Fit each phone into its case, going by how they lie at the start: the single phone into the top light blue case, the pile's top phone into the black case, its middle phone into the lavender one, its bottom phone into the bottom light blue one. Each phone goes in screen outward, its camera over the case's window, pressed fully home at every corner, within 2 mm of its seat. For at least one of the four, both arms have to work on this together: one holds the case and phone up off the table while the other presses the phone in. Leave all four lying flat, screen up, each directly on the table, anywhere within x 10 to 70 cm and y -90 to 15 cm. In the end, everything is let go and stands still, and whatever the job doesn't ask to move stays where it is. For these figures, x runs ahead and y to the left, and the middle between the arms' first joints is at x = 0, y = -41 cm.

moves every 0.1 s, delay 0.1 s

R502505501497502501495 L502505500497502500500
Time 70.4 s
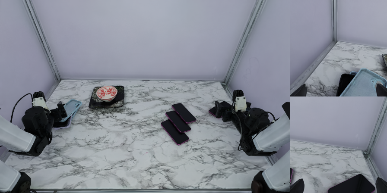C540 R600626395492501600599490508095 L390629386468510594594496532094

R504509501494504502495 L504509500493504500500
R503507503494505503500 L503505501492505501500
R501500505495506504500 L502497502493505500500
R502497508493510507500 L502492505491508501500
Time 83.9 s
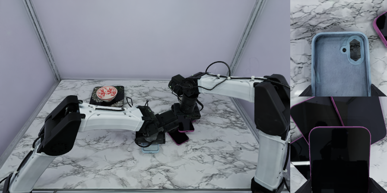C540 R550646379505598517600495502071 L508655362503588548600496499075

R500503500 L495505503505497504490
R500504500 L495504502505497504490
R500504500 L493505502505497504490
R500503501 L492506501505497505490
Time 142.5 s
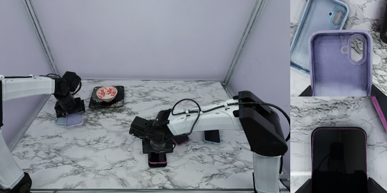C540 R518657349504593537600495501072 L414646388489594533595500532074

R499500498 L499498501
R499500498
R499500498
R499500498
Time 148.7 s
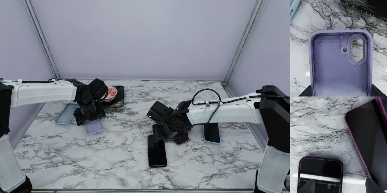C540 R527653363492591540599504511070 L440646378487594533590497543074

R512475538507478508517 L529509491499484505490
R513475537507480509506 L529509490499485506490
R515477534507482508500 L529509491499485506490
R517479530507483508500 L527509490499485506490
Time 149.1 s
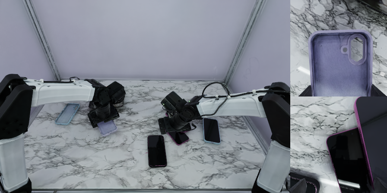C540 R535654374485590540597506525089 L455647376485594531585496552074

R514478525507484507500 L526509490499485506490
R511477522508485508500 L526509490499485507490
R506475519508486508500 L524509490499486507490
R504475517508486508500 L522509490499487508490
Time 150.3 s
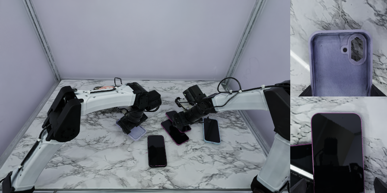C540 R550657386475589538591508541089 L485651372479594526570496572074

R496484509506497506500 L492513497500498507490
R495486508505497505500 L492513498500499507490
R494486506504496505500 L492514499500499507490
R494484507504497505500 L493515500500499506490
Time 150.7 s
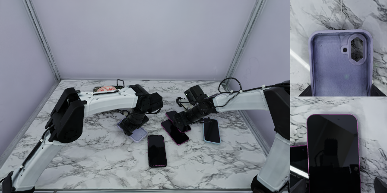C540 R551657386475588539591508541089 L486653371478594525569497572074

R494484506504497505500 L492515500500499506490
R494484506504497505500 L492514500500499506490
R494484506504497505500 L492513500501499506490
R494485506504497504500 L491512499500499506490
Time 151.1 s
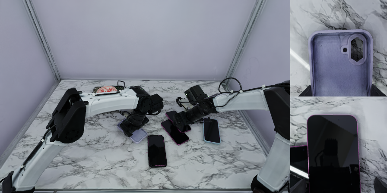C540 R551657387474588539591508541089 L486655371477594525569498572074

R494485506504497504500 L491511499500499506490
R494485505504497504500 L491511499500499506490
R495486505504498504500 L491511499500499506490
R496486505504499503500 L491511499500499506490
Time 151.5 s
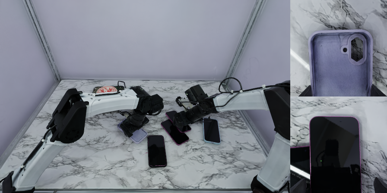C540 R550656387472587539590510543089 L486655371477594525569498572074

R497488504503499502500 L491510499500499506490
R498493503 L492506499500500505490
R499498502 L493502499500500504490
L494500498
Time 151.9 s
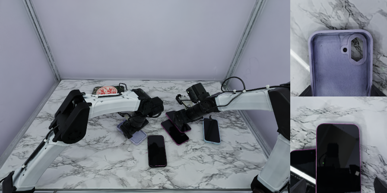C540 R549654388469586541589511544089 L485658371474593525569500573074

L495500498
L496500497
L498499498
L499499498
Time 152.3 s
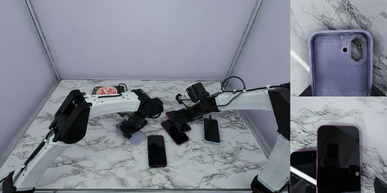C540 R549653388469585542589511544089 L484658371472593525568501573074

R501502499
R501503498
R501503498
R501503499
R499504501 L499499499500500500516
R498505503500500500500 L499499499500500500516
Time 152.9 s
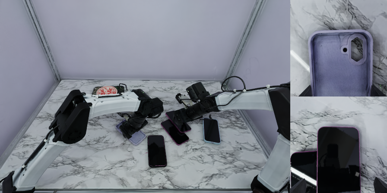C540 R549653388469585542589511544089 L484658371472593525568501573075

R497508505 L500495500500500499513
R496511505 L503491502502500497500
R496512506 L506480504504500494500
R495510506 L508468506506500491500
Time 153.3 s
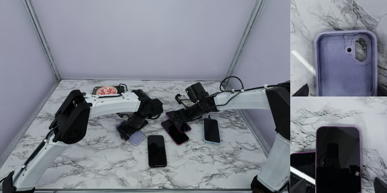C540 R548655389469586541589511544089 L483658370470592524568504573089

R495507506 L504456508507502489500
R495507506 L499446510508503488500
R495507505 L487453513507507489500
R495508504 L478465517505510492500
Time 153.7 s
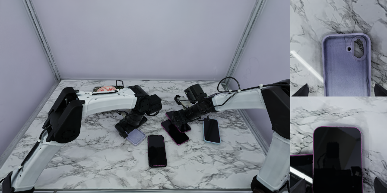C540 R548657390469586541589511544089 L481650369474593526570499572089

R495509503 L470480521504513494500
R496509502 L469488527504515494500
R497509500 L470490527505517493500
R498508499 L474487527506518492500
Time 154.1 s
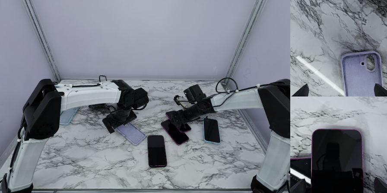C540 R547658391469585542589511544089 L468647371475593526576502565089

R499508498 L476485528506518491500
R499508497 L477485528506518491500
R500509496 L476487527506518492500
R500509496 L475489526505519492500
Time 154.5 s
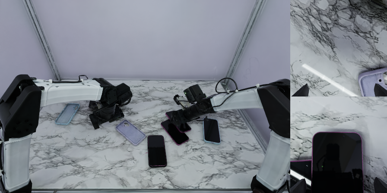C540 R547657392468585543589511544089 L454646375478593529584503554089

R501508496 L475488526505519492500
R501505497 L475488527506519492500
R500502498 L475488527506519492500
L475488527507519492500
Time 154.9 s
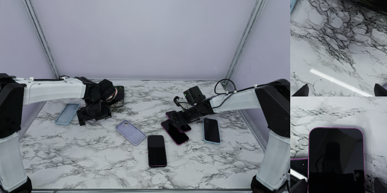C540 R547660391469585542589511544089 L440646378482594528591505542089

L475488527507520492500
L474488527507520493500
L473487528507520493500
L473487528508520494500
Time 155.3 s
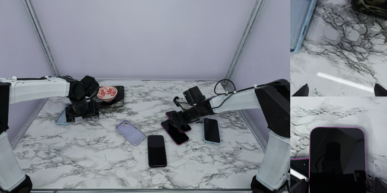C540 R547660391469585542589511544089 L428646381487595528595505529089

L472487528508520494500
L472487528509521494500
L474486528509520494500
L476486528510519494500
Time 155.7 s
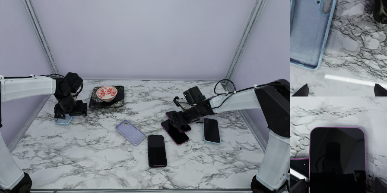C540 R547660391469585542589511544089 L415646384491596527599504516089

L482486526510519495500
L487486525510520495500
L491486525510517495500
L492486525511515495500
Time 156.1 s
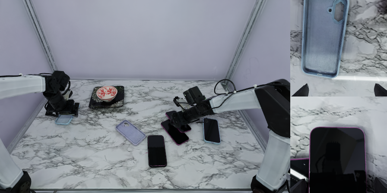C540 R547660391469585542589511544089 L406647386496596526600503503089

L493486526511512496500
L493487526511510496500
L495487527511508496500
L496488528512507495500
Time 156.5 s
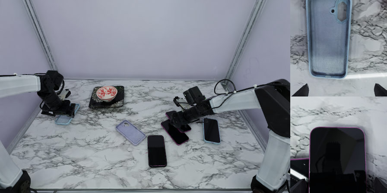C540 R547660391469585542589511544089 L402647386499597526600503494089

L497489528512505495500
L497489529512504495500
L497491528511503496500
L497493528511502496500
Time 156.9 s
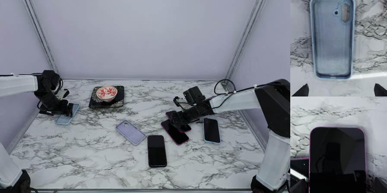C540 R547660391469585542589511544089 L400647387500596527600502491089

L499495527511502496500
L500495526511501496500
L501494525510502496500
L502494523510502496500
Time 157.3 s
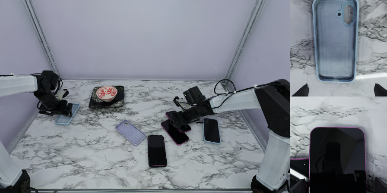C540 R547660391469585542589511544089 L399647388500596527600503491089

L502494522509502496500
L502493522510501495500
L502493522510501495500
L502493522510501495500
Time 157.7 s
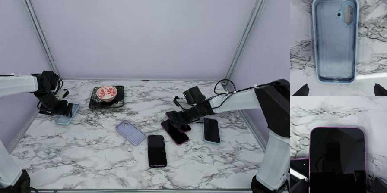C540 R547660391469585542589511544089 L399648388500596528600502491089

L502493520509501496500
L502494516507501498500
L502495512505501499500
L501496508503501500500
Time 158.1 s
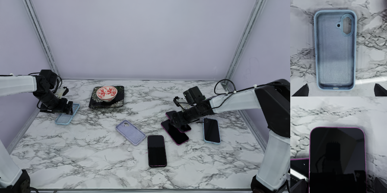C540 R547660391469585542589511544089 L399647392504594533600499490089

L500497505
L500497503
L499497502
L499498501
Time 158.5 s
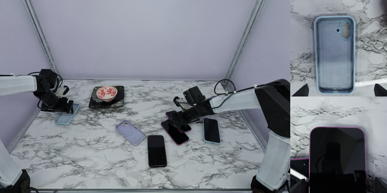C540 R547660391469585542589511544089 L399646394504594535599499489089

hold
hold
L499501498
L500500498
L499501498
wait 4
R500499500 L500503502
R499499499 L499506505500500500500
L499512511
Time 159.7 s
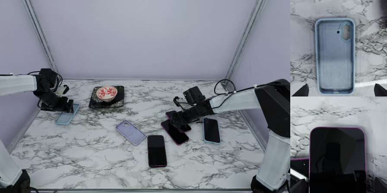C540 R547660391469585542589511544089 L399646394504593535599499489089

L498517517501501499500
R499499500500499500471 L497516521
R499499500500499500471 L496513523503501499500
R500499500500499500481 L498509520504501499500
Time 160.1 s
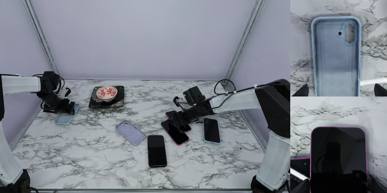C540 R547660390469585542589511544076 L398652396504595532599499489089

R500500501500500500490 L499506519504501499500
R500500501500500500490 L500506515504501499500
R500500501500500500490 L501506513503501499500
R500496502 L501506510503501499500
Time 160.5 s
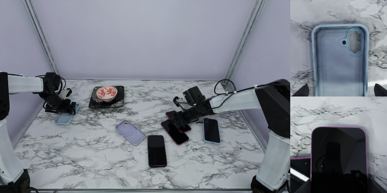C540 R547660390469585542589511544072 L398656400504594533599500489089

R500492502501500501490 L501505509503501499500
R497480504505500503490 L501505508503500499500
R495468506508500504490 L501506507503500499500
R482466503508497503490 L501507505
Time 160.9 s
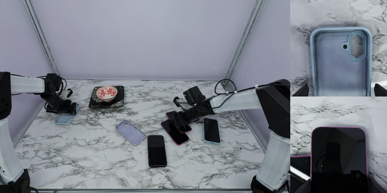C540 R547659389469586541589511544072 L398658401504594533599500488089

R468467501507495501490 L501508503
R456475498505493499490 L501507501
R450479498503493498490 L501508499
R451484500502494498490 L501508497
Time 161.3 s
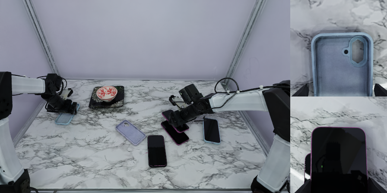C540 R539653386468585541586508551072 L397658403504593535599500488089

R454493499500496496490 L501508496
R456497496499496495490 L501508496
R456497495499496495490 L501508496
R455495495499496496490 L501507496
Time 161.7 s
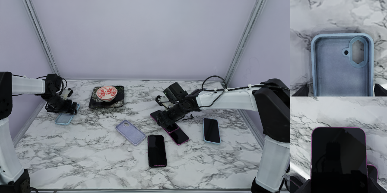C540 R525651382469588537581504559072 L397658403504593536599500488089

R455494496499496496490 L501504498
R455494496499496496490
R455496494499496495490
R458497493499496495490
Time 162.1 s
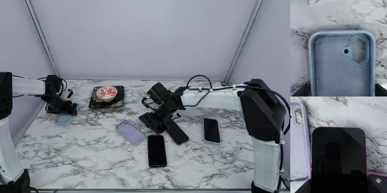C540 R512650378471590532576501565072 L398659403505593536599499488089

R460497493499497495490 L501501498
R468499494499498495490 L501501498
R474499495498499495490 L501501498
R479500496498499495490
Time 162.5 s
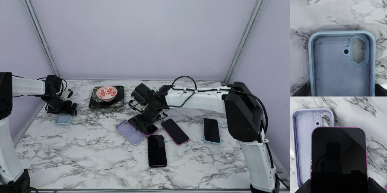C540 R500649374475592528572498570072 L398659403505593536599499488089

R481500497499499496490
R482500499500499497490
R483501499
R483501501501499499490
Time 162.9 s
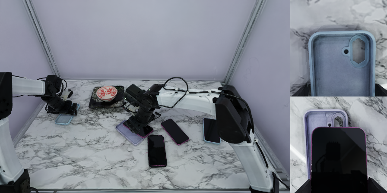C540 R495649371478594525569497572072 L398659403505593536599499488089

R484501503
R484501505
R484501506502501502490
R485502506503501503490
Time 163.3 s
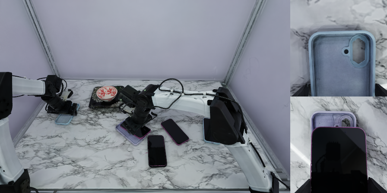C540 R492650370480595524568496573072 L398659403505593536599499488089

R485503505503501503490
R487504505503501503490
R488506505502501503490
R489504506503502503490
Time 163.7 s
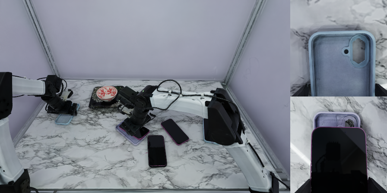C540 R491651370480595524567496574072 L398659403505593536599499488089

R489503507503502503490
R489502507503502503490
R489502507503502503490
R489502507503502503490
R489501507503502504490
R489500507503501504490
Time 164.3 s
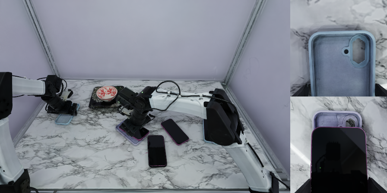C540 R491653370481595524568495573072 L398659403505593536599499488089

R491497506502501504490
R494495505502501503490
R497496503
R499498501
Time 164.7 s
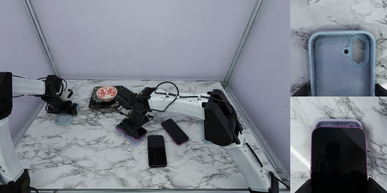C540 R489652371478594526569496573072 L398659403505593536599499488089

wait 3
R501502500 L500499498498500500500
R501504500 L501498498
R501506499499500499490 L501498498
R501507499 L501498499
R502509499499500498490 L500498498499500500475
R502510499 L500497498499500500475
